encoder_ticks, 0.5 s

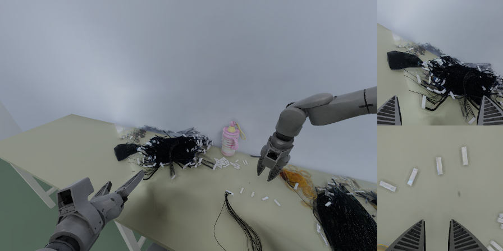R joints 56 -62 -152 -107 -2 7 54, 328 -333 56, 9 -2 -100, 70 72 5, 36. L joints 141 -18 -9 -168 -18 32 -12, 214 250 176, 93 -2 -36, 11 -94 33, 119. Base. Camera -118 25 589, 86 0 -50, 0 -100 0
2684,1346,316,826,2029,2128,2658,36,3658,1848,1944,137,1845,2407,1914,119,0,0,2048

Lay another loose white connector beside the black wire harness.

2495,1566,465,1210,1776,2522,2426,35,3658,1848,1944,137,1845,2407,1914,119,0,0,2048
